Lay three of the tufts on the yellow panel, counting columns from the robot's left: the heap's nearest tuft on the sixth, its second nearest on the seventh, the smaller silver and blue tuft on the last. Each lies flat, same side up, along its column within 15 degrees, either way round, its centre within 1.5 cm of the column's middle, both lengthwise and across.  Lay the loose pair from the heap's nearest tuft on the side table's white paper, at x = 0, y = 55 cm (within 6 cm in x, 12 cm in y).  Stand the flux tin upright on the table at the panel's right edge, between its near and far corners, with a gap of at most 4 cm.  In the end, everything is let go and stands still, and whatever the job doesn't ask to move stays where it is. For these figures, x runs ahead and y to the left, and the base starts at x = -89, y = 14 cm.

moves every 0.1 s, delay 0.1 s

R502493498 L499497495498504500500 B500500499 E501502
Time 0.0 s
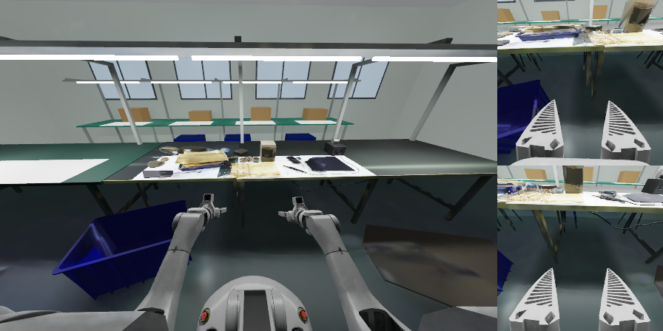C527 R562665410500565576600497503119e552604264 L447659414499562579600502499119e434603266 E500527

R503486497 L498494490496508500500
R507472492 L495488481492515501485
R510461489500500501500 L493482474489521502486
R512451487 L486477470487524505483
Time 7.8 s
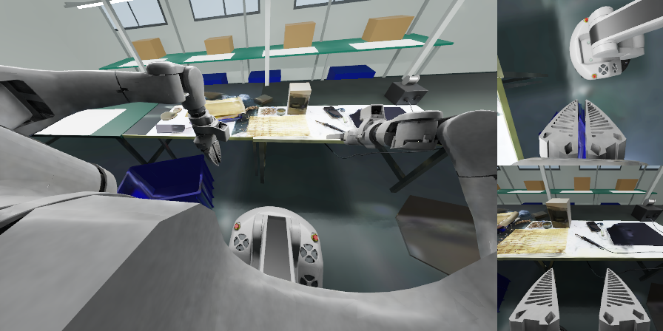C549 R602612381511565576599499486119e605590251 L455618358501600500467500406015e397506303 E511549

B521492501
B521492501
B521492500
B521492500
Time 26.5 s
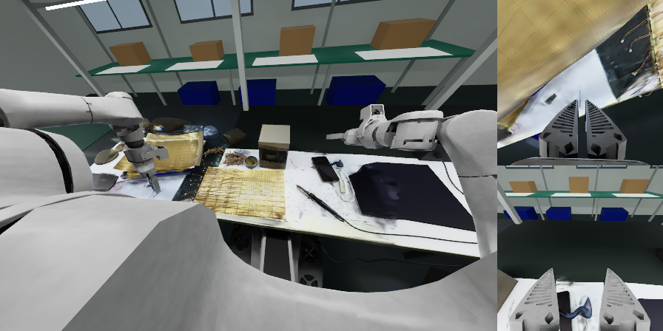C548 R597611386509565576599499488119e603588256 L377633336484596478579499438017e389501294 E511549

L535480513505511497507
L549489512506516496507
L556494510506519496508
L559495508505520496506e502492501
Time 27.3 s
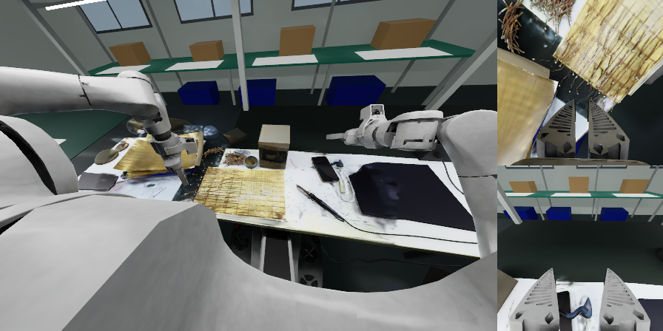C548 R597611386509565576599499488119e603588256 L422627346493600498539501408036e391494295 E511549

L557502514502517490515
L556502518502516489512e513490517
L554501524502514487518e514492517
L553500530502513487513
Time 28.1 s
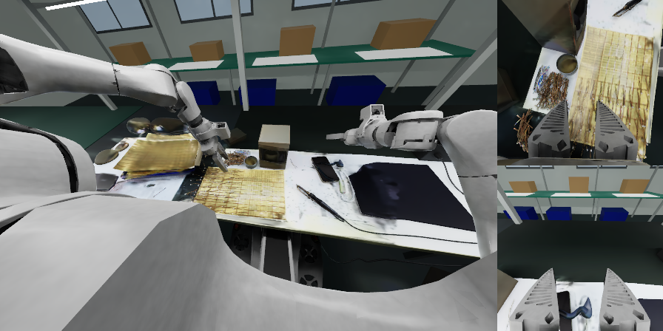C548 R597611386509565576599499488119e603588256 L467624369531595501500501400080e404494311 E511549

L548505525498511487517
L545506523498511488512
L532506515498509491510e520521523
L521507508498506494506e514519515
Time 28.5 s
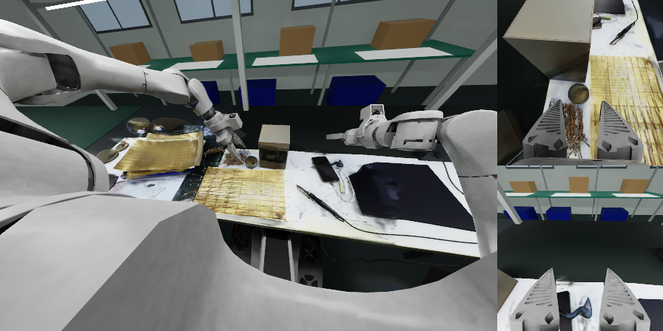C548 R597611386509565576599499488119e603588256 L484624379546589495487501401096e411498319 E511549

L507507502498503498500
L501505499
hold
hold
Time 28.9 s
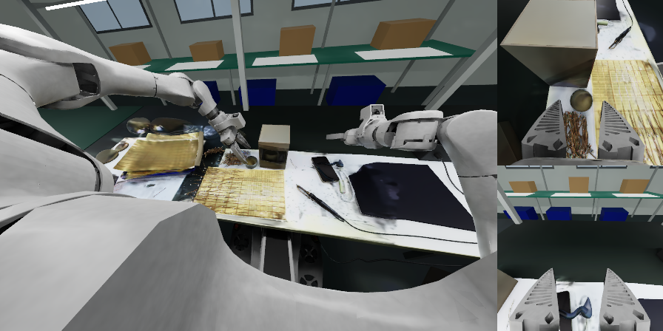C548 R597611386509565576599499488119e603588256 L485626379547588493485499401097e414501322 E511549

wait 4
L505505499
L511510499
L510521499
L507529499
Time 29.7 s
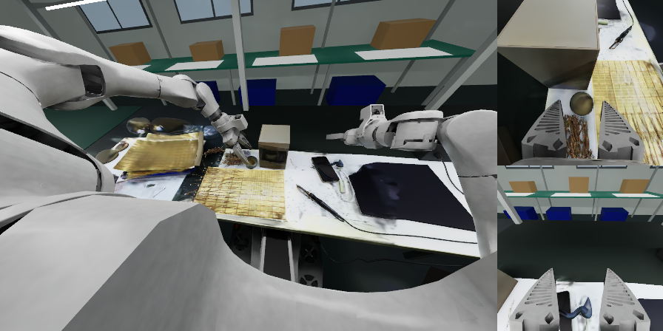C548 R597611386509565576599499488119e603588256 L488631380546588493485500401097e416504324 E511549

L504527498
L502520498
L501513499
L501509499
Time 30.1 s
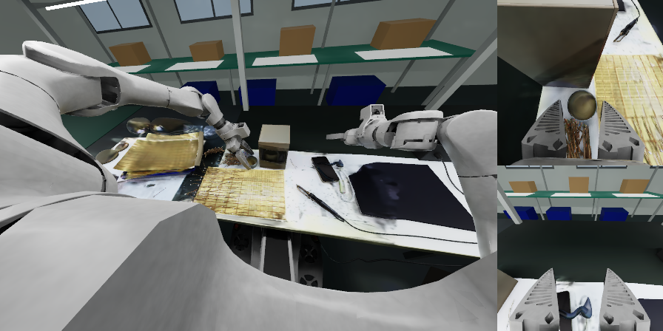C548 R597611386509565576599499488119e603588256 L489638379546588492485499401097e418508326 E511549

L501504500501501499469
L500501500501501499469
L498501501500500500487
L498501501500499501492
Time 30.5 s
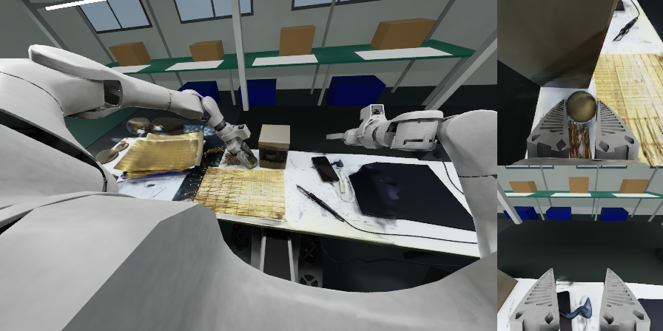C548 R597611386509565576599499488119e603588256 L489639379547588492484500401075e418509326 E511549

L499501501500500501492
L499501501500500500492
hold
hold
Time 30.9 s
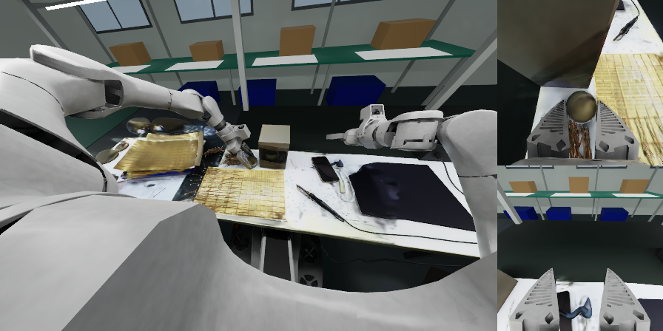C548 R597611386509565576599499488119e603588256 L489639379547588492484500401075e418508326 E511549

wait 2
L499491501
L499482501
L498476493
L497475485
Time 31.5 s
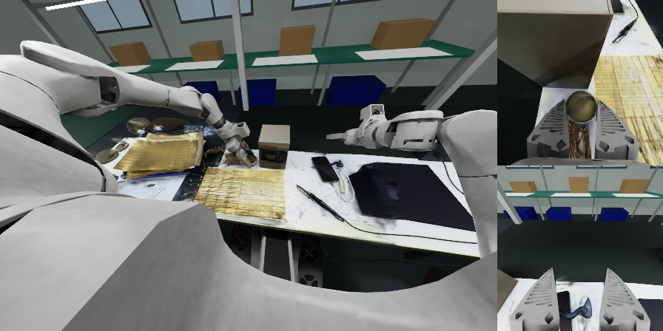C548 R597611386509565576599499488119e603588256 L489633376547588492484499401075e414505323 E511549

L495483468501502500490
L492491455501504500490
L504494445501504500490
L516494443501504499490e473502477
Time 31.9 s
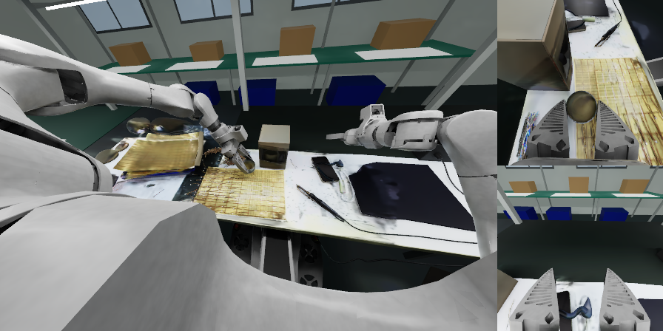C548 R597611386509565576599499488119e603588256 L488631359546588490481499402075e407502317 E511549

L532495447501504499490e487504490
L542499452500503500490
L549500452499504500490
L551501453499504500490
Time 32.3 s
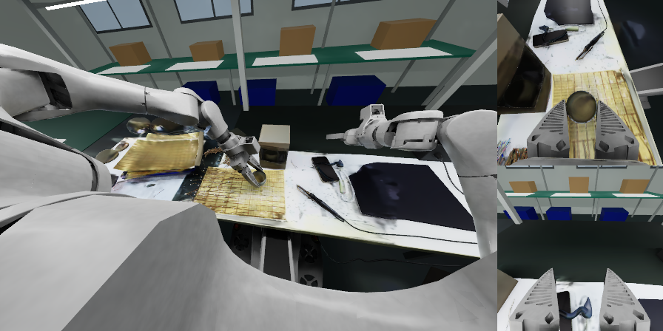C548 R597611386509565576599499488119e603588256 L507629339547588490476502403075e408501318 E511549

L551502453499504501490
L551503452499505501490e535509526
L549504453498506501490e538514525
L546507450497505501490
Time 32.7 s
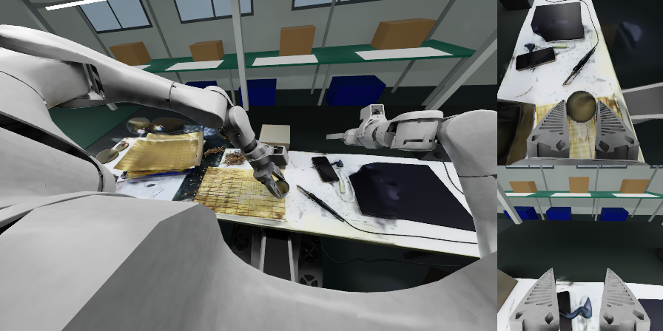C548 R597611386509565576599499488119e603588256 L529629323546588488471501404075e421503326 E511549

L537510461499504501490
L527514470499503501490
L514518483
L505521491
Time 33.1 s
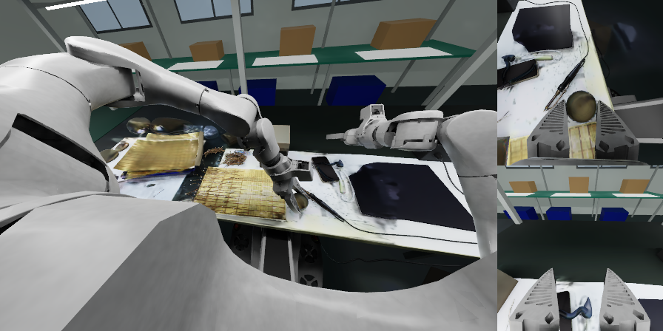C548 R597611386509565576599499488119e603588256 L538633314545588486469500405075e431507332 E511549

L501516496
L502510498e500512501
L502505500e498509500
L500502499
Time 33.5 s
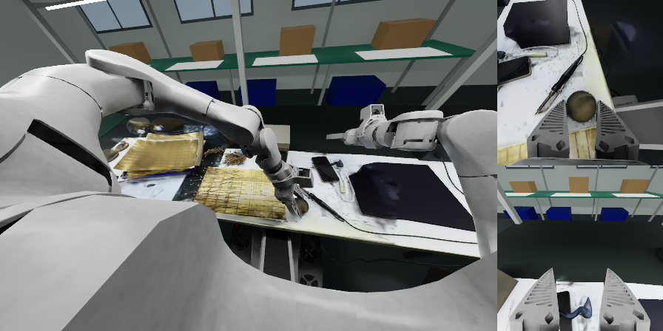C548 R597611386509565576599499488119e603588256 L538638313545588485469500405075e433511333 E511549

hold
hold
hold
L500499501500500500520
L500499500500500500520
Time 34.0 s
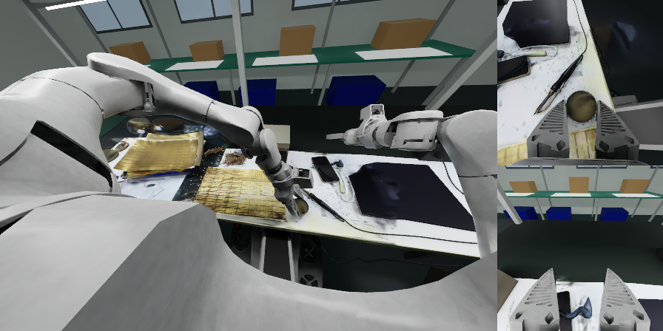C548 R597611386509565576599499488119e603588256 L538638313545588485469500405085e433511333 E511549

L500490501500500500514
L499481501
L494474503
L490472506
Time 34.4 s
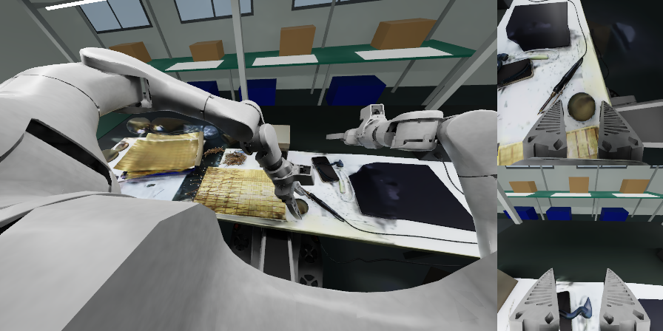C548 R597611386509565576599499488119e603588256 L537631314545588485468500405093e429508331 E511549

L477482517501499503496
L464493527502498505500
L453499537503497506490e469493485
L448499542503497506493e466496483
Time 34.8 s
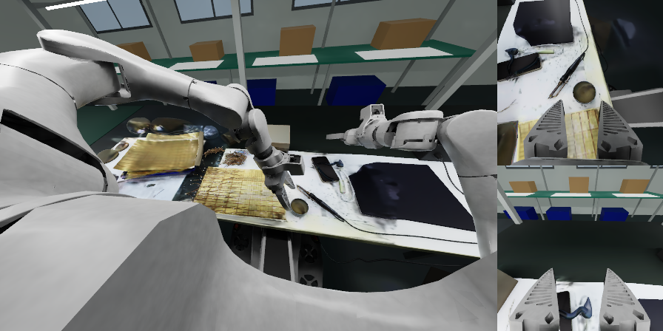C548 R597611386509565576599499488119e603588256 L524628322539591487469500405084e422503327 E511549

L445500542502496507491
L446499543502495507494
L447498545503496507491
L448498545503497506494
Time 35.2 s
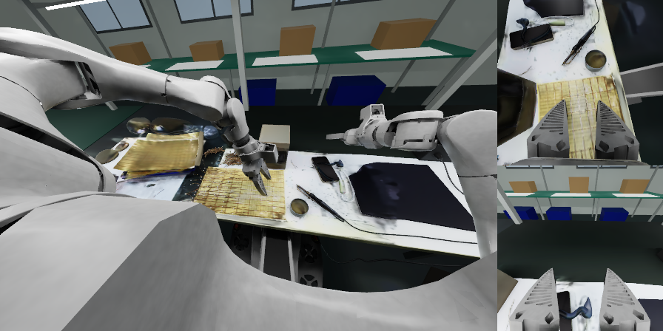C548 R597611386509565576599499488119e603588256 L501629338529595491474499404071e412501321 E511549

L451498547503497506490e484500488
L453498550503496506493e489502492
L456501550502496506491
L459501552501497507494
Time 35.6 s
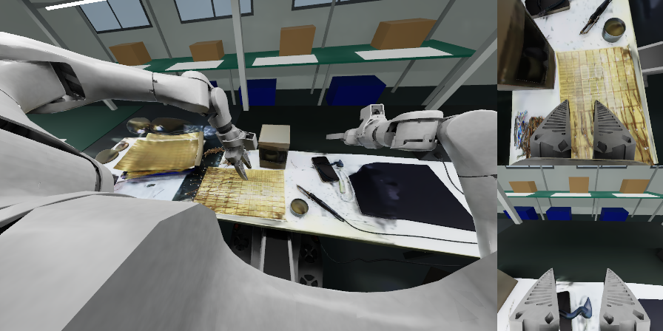C548 R597611386509565576599499488119e603588256 L478630360519598495479499402056e409500319 E511549

L466499558502497507491
L470500560502497507494
L471502560502498507491
L473502560502498507494e531511520
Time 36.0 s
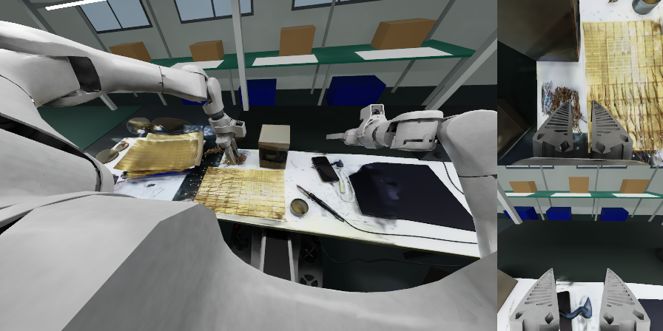C548 R597611386509565576599499488119e603588256 L466629382511599498483500402044e416500323 E511549

L476503557501498507492
L476506551500498507494
L484504538500499505495
L491503525
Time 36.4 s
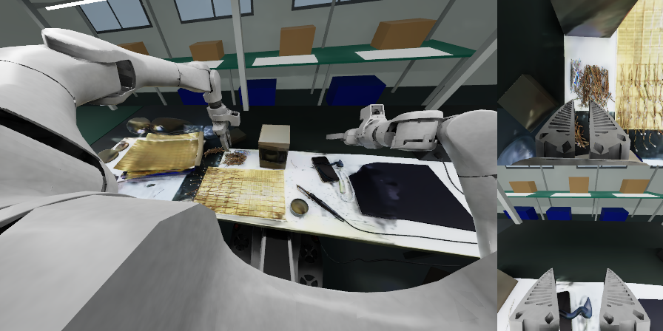C548 R597611386509565576599499488119e603588256 L455630404502600499486500401034e429505330 E511549

L497502512
L500501503
hold
hold
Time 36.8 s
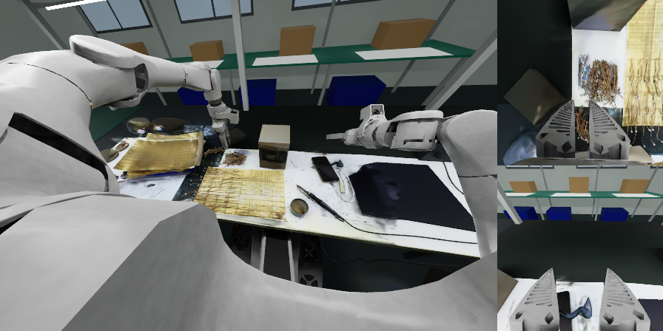C548 R597611386509565576599499488119e603588256 L454630405501600499486500401034e433507332 E511549

hold
L508503499500501501500
L515507498
L524513496501502501500
L530517494500503501500
L522518494
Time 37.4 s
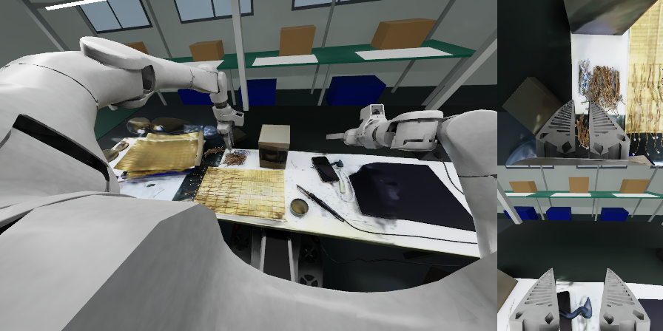C548 R597611386509565576599499488119e603588256 L464635404499600500482500402034e437509333 E511549

L511518497
L504514498
L503510498
L502505494500500499473e501495499
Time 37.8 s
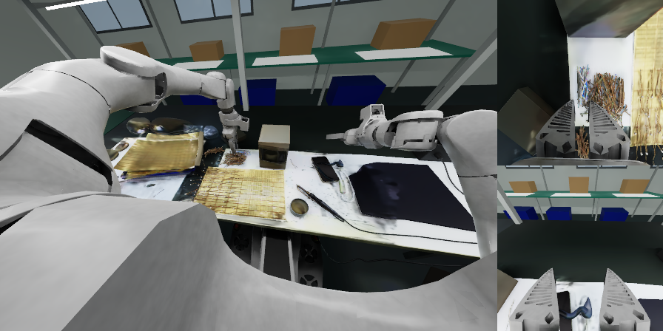C548 R597611386509565576599499488119e603588256 L465640404499600500482500402034e439511334 E511549

L501502491500500499473e496490498
L502497495500500499492
L501498497
hold
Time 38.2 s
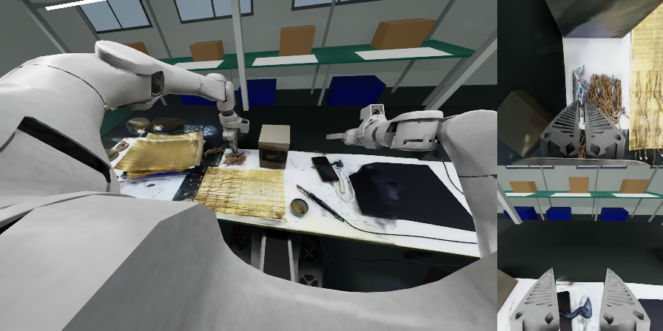C548 R597610386509565576599499488119e603588256 L465640402500600500482500402010e439510334 E511549

hold
hold
hold
hold
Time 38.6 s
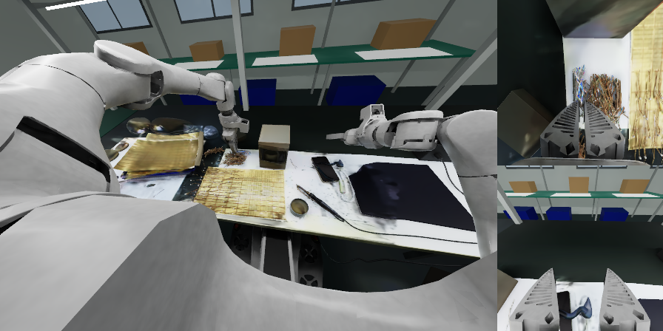C548 R597610386509565576599499488119e603588256 L465640402500600500482500402010e439509334 E511549

hold
hold
L500492500
L500483500
L501475496500502500500
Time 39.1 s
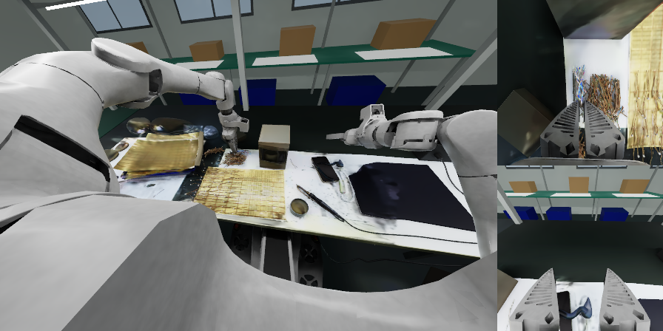C548 R597610386509565576599499488119e603588256 L465636401500600500482500402010e437506333 E511549

L502473492500504500500
L506482479501512500500
L509492467501518500500
L513496457500523500500
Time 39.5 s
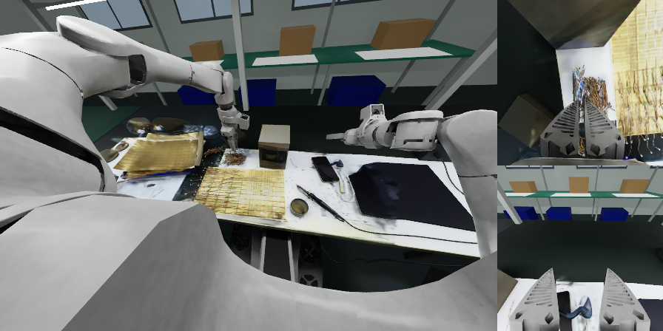C548 R597610386509565576599499488119e603588256 L468631392500600499468499405010e431500330 E511549

L514497453501525500500
L515497451501526499500
L516496451500526499500
L520496454500527499500
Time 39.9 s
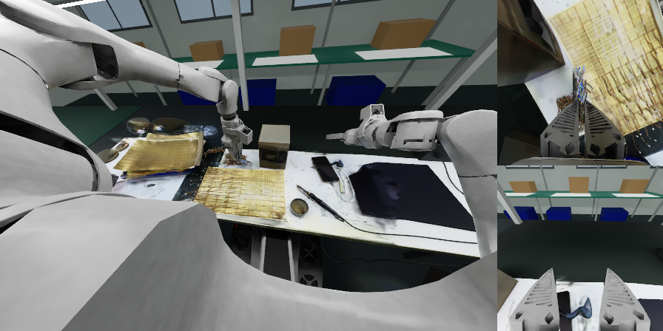C548 R597611386509565576599499488119e603588256 L474631372500600499436499423010e424494326 E511549

L523497455500527499500
L529498458501527500500
L535498462501528500500
L541499467500528500500
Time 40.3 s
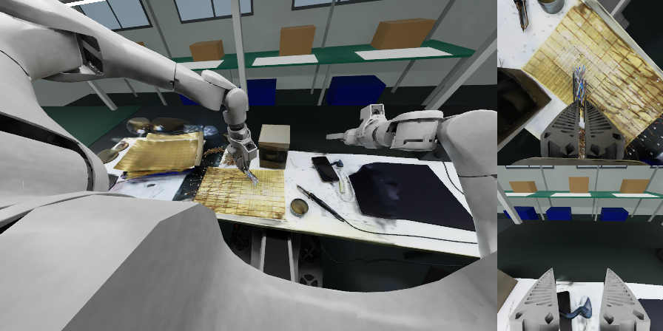C548 R597611386509565576599499488119e603588256 L487630353500600500410500457010e428490325 E511549

L545499472500528500500
L547502474500528500500
L549503475500527501500
L548503477500525501500
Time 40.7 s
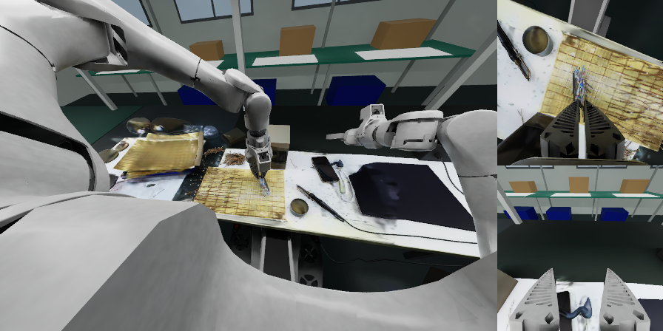C548 R597611386509565576599499488119e603588256 L505629344501600500401500489010e439490328 E511549

L545503477500525501500
L533510483500519501500
L523517488500514501500
L512520493500507500500
